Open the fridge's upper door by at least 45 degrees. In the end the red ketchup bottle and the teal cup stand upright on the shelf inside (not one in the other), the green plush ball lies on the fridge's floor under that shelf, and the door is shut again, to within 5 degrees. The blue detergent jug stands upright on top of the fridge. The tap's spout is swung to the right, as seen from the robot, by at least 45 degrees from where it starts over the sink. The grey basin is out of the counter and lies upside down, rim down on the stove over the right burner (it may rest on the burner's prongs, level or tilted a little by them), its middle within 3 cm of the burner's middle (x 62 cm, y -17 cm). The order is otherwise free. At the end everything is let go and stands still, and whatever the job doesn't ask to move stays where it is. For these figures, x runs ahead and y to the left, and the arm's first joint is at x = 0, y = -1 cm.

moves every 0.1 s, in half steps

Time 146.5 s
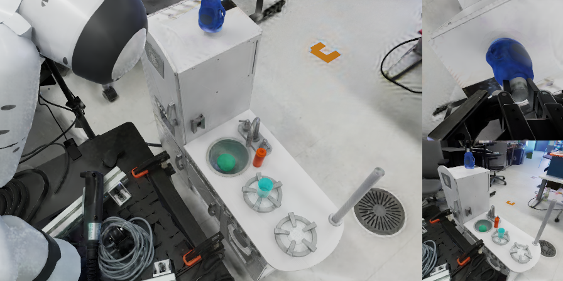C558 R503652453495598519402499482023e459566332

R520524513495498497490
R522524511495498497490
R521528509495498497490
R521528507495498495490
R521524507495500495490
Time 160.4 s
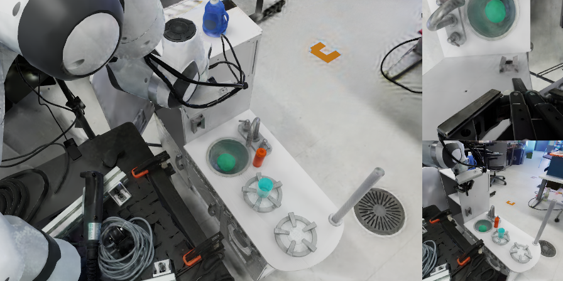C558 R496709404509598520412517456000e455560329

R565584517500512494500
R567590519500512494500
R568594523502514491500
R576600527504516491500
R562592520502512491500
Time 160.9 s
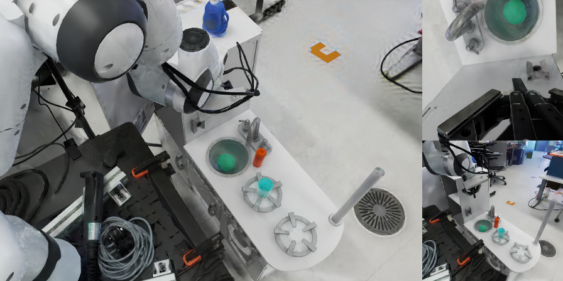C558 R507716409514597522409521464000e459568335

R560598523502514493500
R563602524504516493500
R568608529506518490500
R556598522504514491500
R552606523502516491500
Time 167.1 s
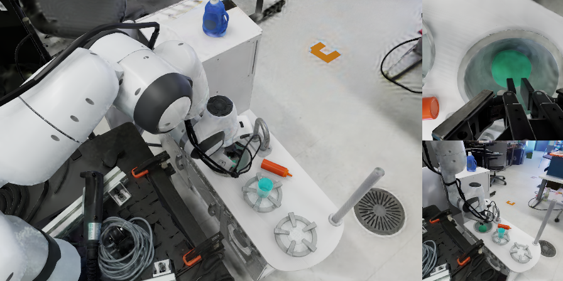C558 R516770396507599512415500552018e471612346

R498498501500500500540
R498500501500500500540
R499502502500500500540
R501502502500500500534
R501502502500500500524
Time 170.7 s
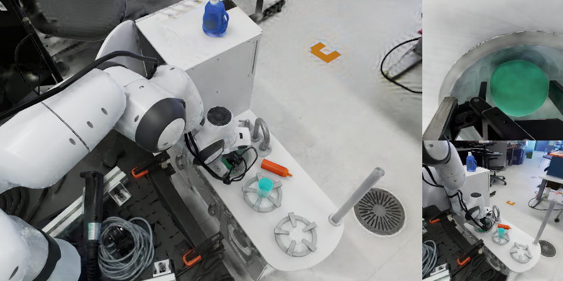C558 R517789399509599510425500566075e467633348

R502506499
hold
hold
hold
hold
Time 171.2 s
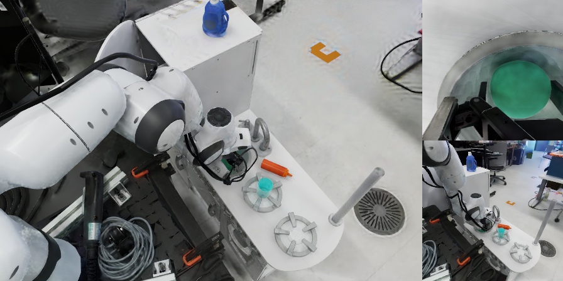C558 R518789399509599510425500566075e466634348

hold
hold
R499498498501500502460
R499498498501500502460
R499498498501500502460
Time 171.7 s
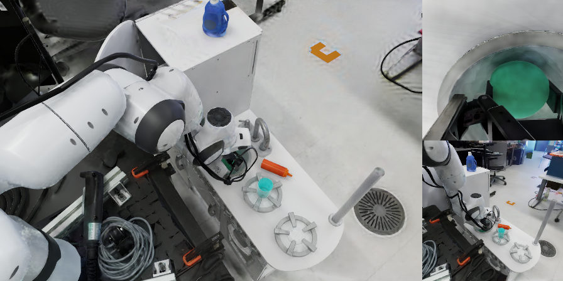C558 R518789399509599510424500565059e466634348

R498498501501502502460
R498498501501502502460
R498498501501502502460
R498498501501500502460
hold
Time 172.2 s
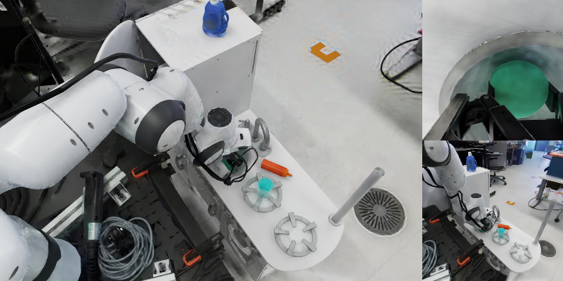C558 R518789399509599510424500566057e466634347

R496498501
R496498501
R496498501
hold
hold
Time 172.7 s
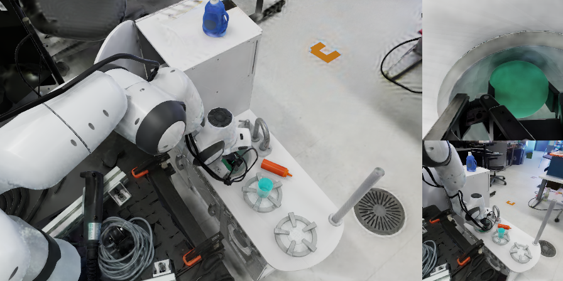C558 R518789399509599511424500566057e467633347

hold
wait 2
R499452496500514508490
R496408495500526516490
R486368485500536523490
R473342476497542528490
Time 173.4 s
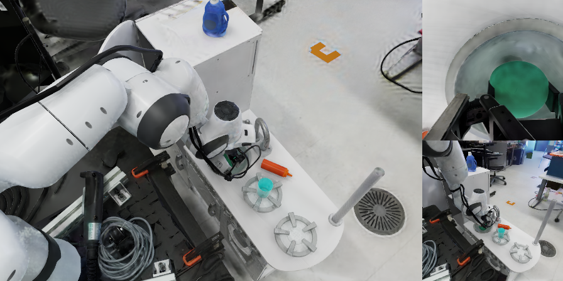C558 R518780400503599511431494572058e469624346

R448336462495544528490
R429338451493546529490
R407346447491548529490
R423390453493536521490
R419394454493538521490
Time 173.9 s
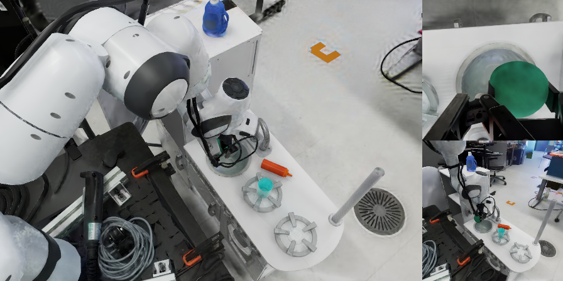C558 R508754396488599510451486586058e470596343

R407400457491542521490
R389394460492550523490
R388406471493548521490
R393422480495546518490
R402438483494544516490
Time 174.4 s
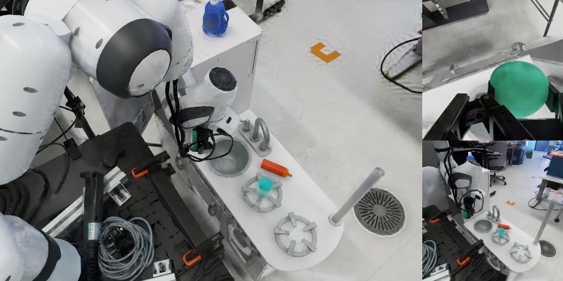C558 R491740392478597511472483595058e466580339

R409462492494544514490
R411478502495544512490
R420488510496542509490
R427502522496544507490
R434514533497546505490
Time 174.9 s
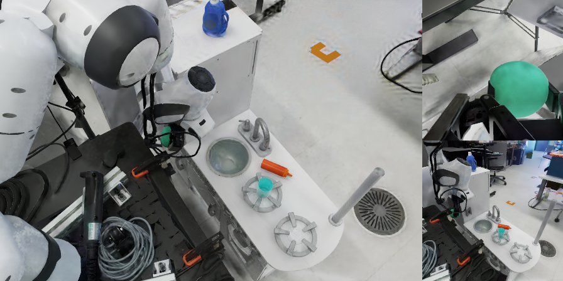C558 R471736393469594514495484599057e462575338

R451518534497542503490
R456530545496542501490
R460542552496542501490
R463548556496542501490
R464554566496542501490
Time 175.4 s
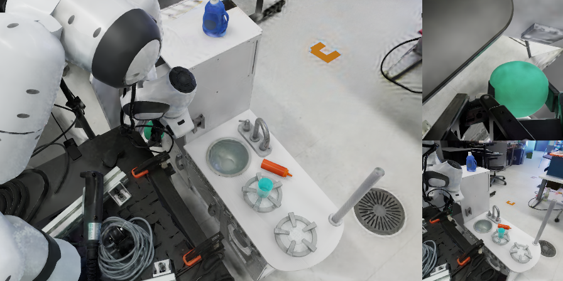C558 R458737400466592519515485598057e461577341

R469556569496542499490
R475556567496540499490
R486550556497534497490
R492546548497530497490
R494542539495528497490
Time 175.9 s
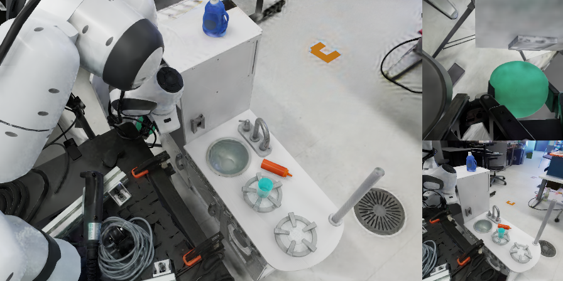C558 R449743410467591524531487594057e461585346

R494540533495526497490
R498536530495524495490
R502534529496522495490
R505532528496522495490
R507532525496522495490
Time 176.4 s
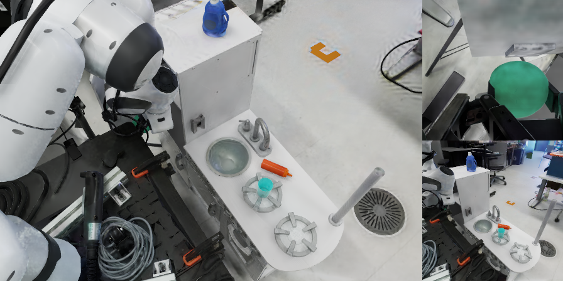C558 R446745413466591525537488592057e460588348

R507532525496522495490
R508532523496520493490
R511530518496518493490
R514526515496516493490
R516524512496514493490
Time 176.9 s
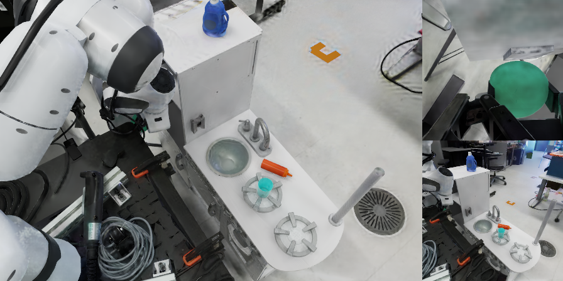C558 R444746415467591526541489591057e460590349

R517522510496514493490
R517522510496514493490
R514522506496510493490
R511518503498506494490
R509512502
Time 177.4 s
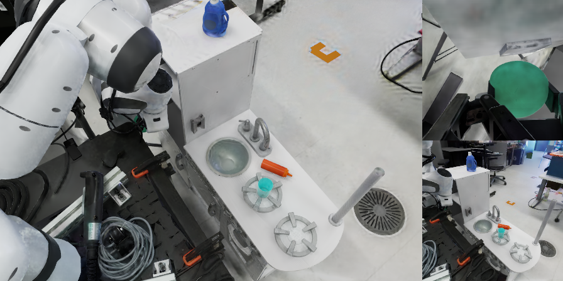C558 R446749416471592527545489589057e459592350

R506504500
R504498499
R502496499
R499494498
R499494498
R499494498
R499494498
R499496498
R499496498
R499496498
R500498500e500498500
R505510509502498499490e497510505
R511526524505498496490e495530514
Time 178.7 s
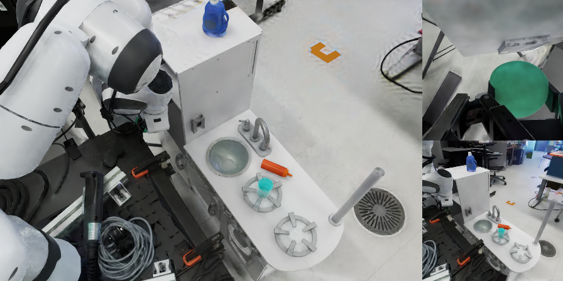C558 R447750417472592527546488588057e459594351

R517548539509496495490e490554524
R523576552512494491490e482584534
R522602558513492488490e476610542
R523622560515492486490e468632544
R524634556514490482490e462646542
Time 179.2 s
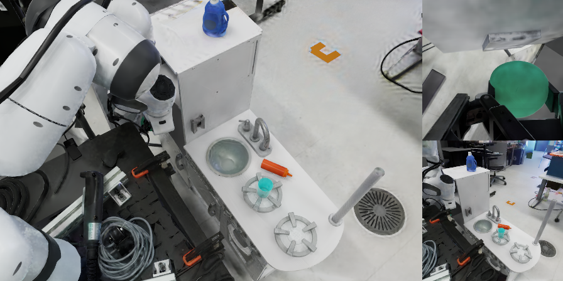C558 R450759424476591533543479588057e456604355

R524640551513490480490e456652537
R522638544513490478490e452652528
R522634535512490476490e450648520
R520622528510490476490e449640512
R518608520508492477490e452626505
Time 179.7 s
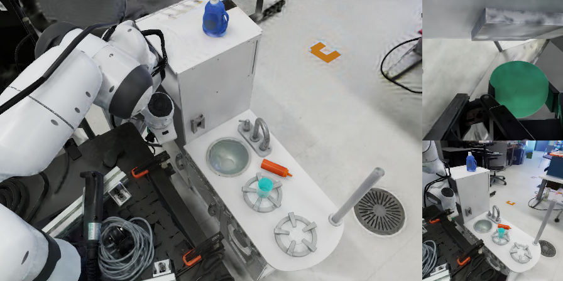C558 R452778430482591539535469589057e450624360

R516592514506494478490e457606501
R515570508503494482490e465582499
R514550505501496487490e475560499
R515534502499498490490
R514524498500498492490
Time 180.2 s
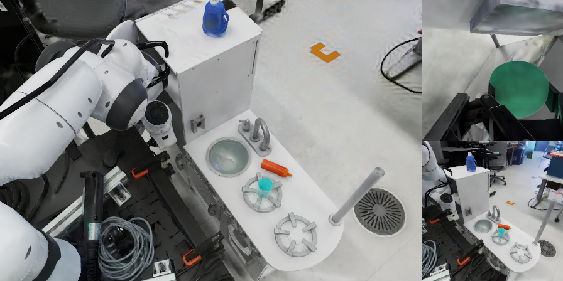C558 R453786432486590541531465588057e446634360

R511520495498498492490
R508520492498500492490
R504520491
R500516494
R499508498
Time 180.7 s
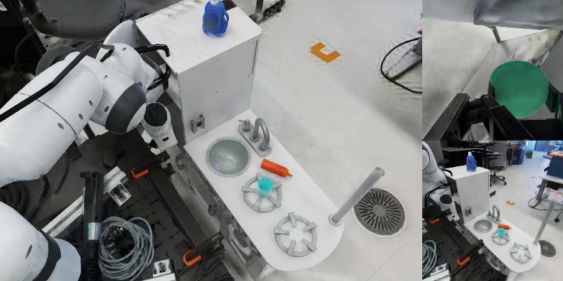C558 R454788431489591540529464589057e445636360

hold
R501496504
R501494502
R498496501
R498496499
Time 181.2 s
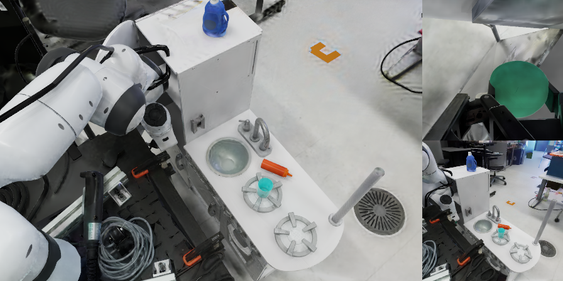C558 R454789431490591540529464589057e445637359

R498498499
R498498499
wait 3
R508500498498502501490e500498500
R527506499499512498490e490508501
R552512502500524494490e478522502
R578514514503536489490e461538502
R588512532506540486490e449554502
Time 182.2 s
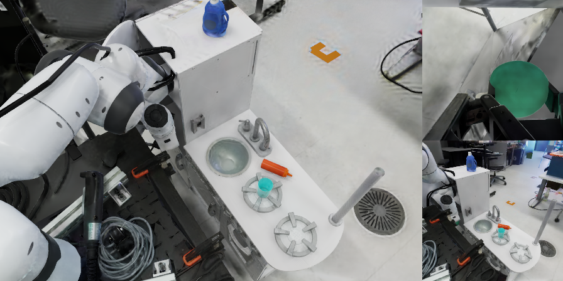C558 R461789431497591541540464584057e443638360

R578506551512540484490e439564498
R559500565515538486490e438570494
R541496567517532487490e442566493
R524496558514522490490e454558492
R515500539511512493490e470544490
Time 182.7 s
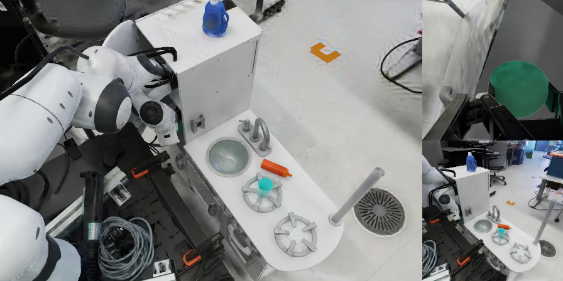C558 R470787439511588546553456572057e435645360

R512504522507506494490
R514506513503504497490
R515506508
R510504508
R510504508
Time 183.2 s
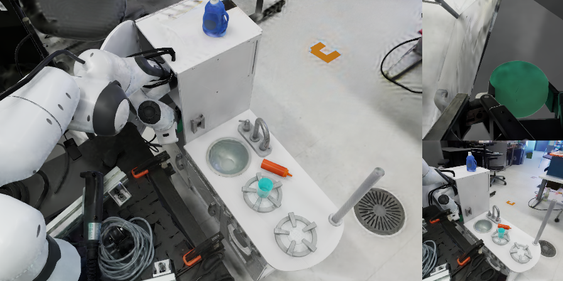C558 R470788441513587547554454570057e433647360

R507504504
R507504502
R504502501
hold
hold
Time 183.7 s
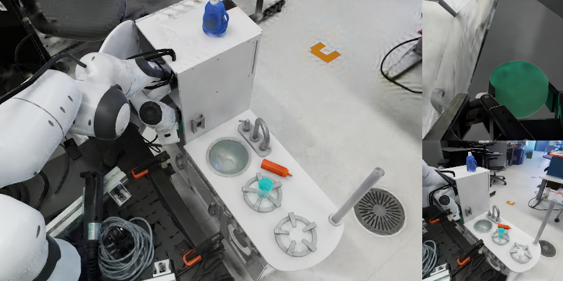C558 R472788441514587548554453570057e434649359

hold
hold
hold
hold
hold
R498500499500500500530
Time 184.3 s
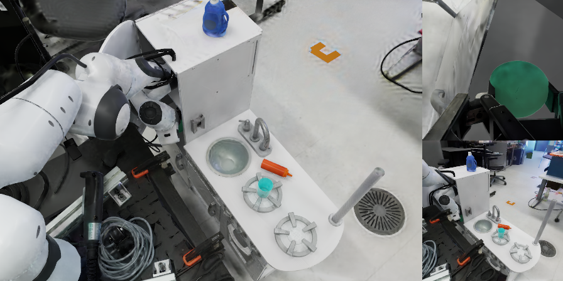C558 R471788441514587548554453570057e434649359

R498500499500500500530
R498500499500500500530
R498500499500500500522
R498500499500500500512
hold
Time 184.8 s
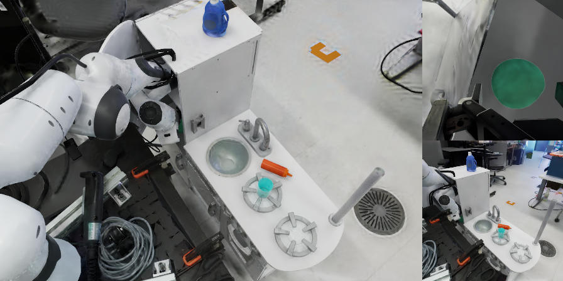C558 R471788441514587548554453570087e434649359

hold
hold
hold
hold
hold
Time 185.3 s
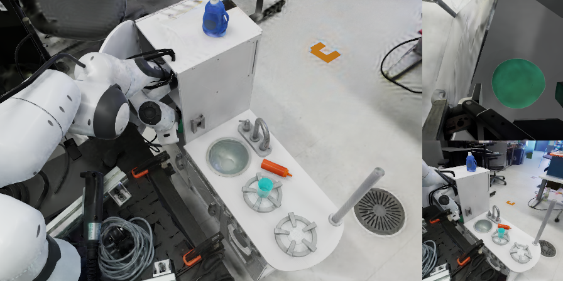C558 R471788441514587548554453569087e433649359

hold
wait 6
R495502504502492501500e504494501
R475512509507476504500e511488503
R443520511513454511500e522478504
R407524507519436518500e534468503
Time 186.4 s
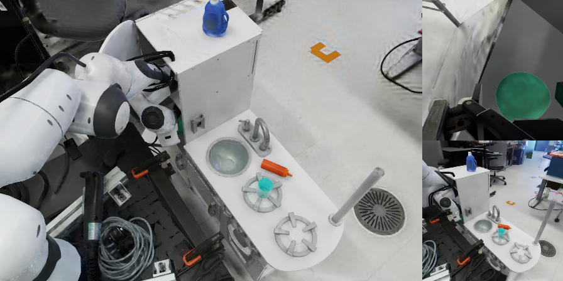C558 R468790443508585552548451573087e434649359

R375518497521426525500e542460503
R362506488522430527500e547456504
R384492484517446524500e540460503
R426484489511466516500e530466504
R463480494504482507500
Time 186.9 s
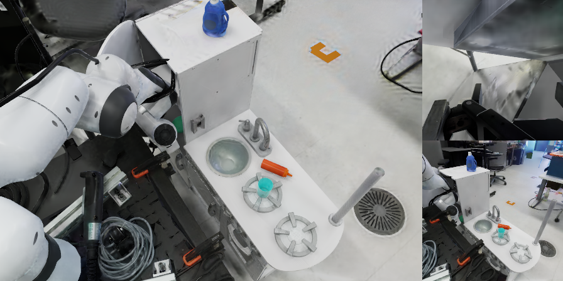C558 R447794442475577559526446580087e438645359

R484482500503490503500
R490484503502494501500
R494488502
R496492501
R500494500
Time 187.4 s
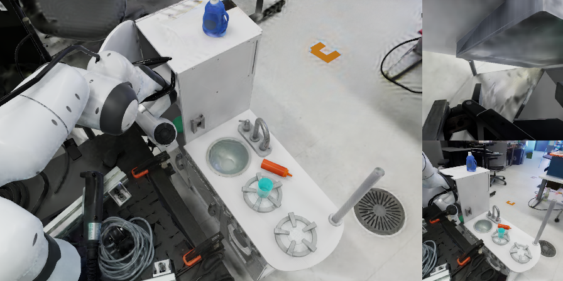C558 R445792442473576559523446581087e439643360

hold
hold
hold
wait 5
R499500498498500501500e497498503
R502490493492502502500e498482507
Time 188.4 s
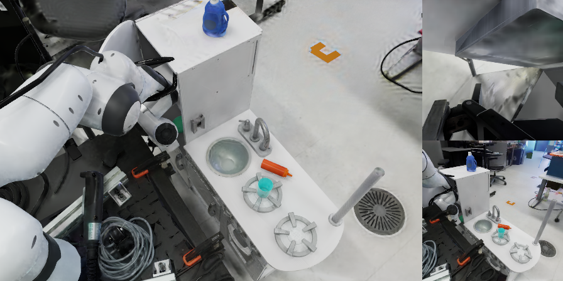C558 R445792442472576559523446581087e441641360

R506474484485504504500e499460513
R511454472474510505500e501430518
R520434459466514503500e501400525
R526412445459518501500e499374525
R531394431456522500500e496352522
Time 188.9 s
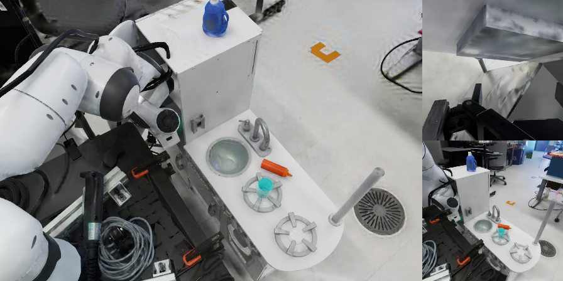C558 R447784438472582549528458586087e442630362

R534378418456526498500e490336515
R536368405455530494500e485328506
R538360396456532491500e479326498
R537358394459532488500e473328487
R536360397465532487500e471338479
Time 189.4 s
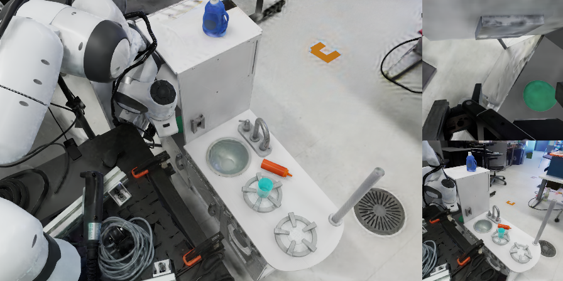C558 R455762424481593532542478588087e441605362

R532370404471530485500e470354473
R527384416477528485500e471376471
R521406434484524488500e472400472
R514432455489518489500e476430480
R512456476493512491500e480458489
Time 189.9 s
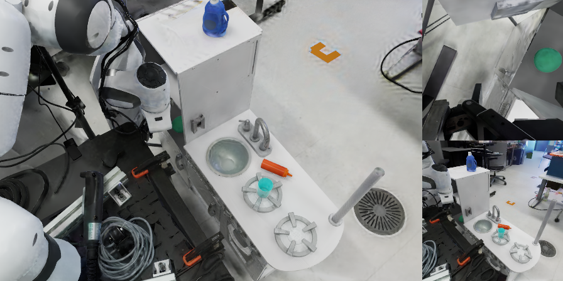C558 R458746410490597522551486585087e439586358

R509476493496508493500
R509486504498506494500
R511492509500506494500
R512492513500506494500
R511492516500506494500
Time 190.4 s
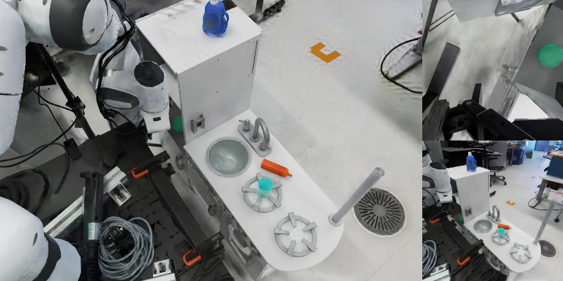C558 R459744408491597521552487584087e438583357

R509494516501506496500
R506496513
R505498511
R504502507
R505504505
